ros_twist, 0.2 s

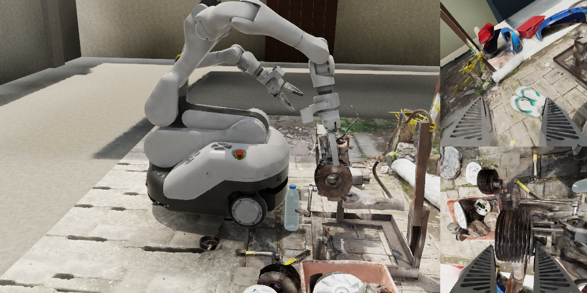R 526 -445 446, 22 -21 -95, -2 98 -22, 80. L 355 285 465, 80 3 -61, -28 -87 -41, 119. Base. Camera 433 -2029 1056, -19 92 -34, 98 20 0

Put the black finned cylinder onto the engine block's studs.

right_twist: {linear: {x: -0.005, y: 0.004, z: 0.001}, angular: {x: -0.01, y: 0.01, z: 0.01}}
right_gripper: {position: 0.060}
left_twist: {linear: {x: 0.000, y: 0.000, z: 0.000}, angular: {x: 0.00, y: 0.00, z: 0.00}}
left_gripper: {position: 0.120}
cmd_vel: {linear: {x: 0.000, y: 0.000}, angular: {z: 0.00}}
